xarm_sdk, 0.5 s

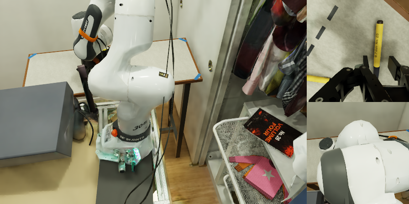R 425 225 -16, -1 0 -100, -69 73 1, 38. Camera -564 -47 932, 65 -2 -76, -3 -100 0
arm.set_servo_cartesian([425.0, 224.5, -16.0, 179.6, -0.2, -136.6])
arm.set_gripper_position(361)

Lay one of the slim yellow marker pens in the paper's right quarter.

arm.set_servo_cartesian([425.6, 225.1, -29.1, 179.7, 0.0, -136.6])
